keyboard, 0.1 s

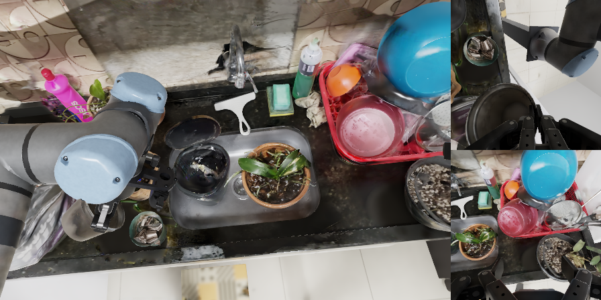R 386 481 208, 4 89 45, 100 -3 -3, 87. L -284 573 105, -46 76 -46, 9 -48 -87, 7. Camera 895, -6 91 41, 100 7 0

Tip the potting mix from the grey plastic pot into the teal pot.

L> d2 f10 w11 i4 q4 x7
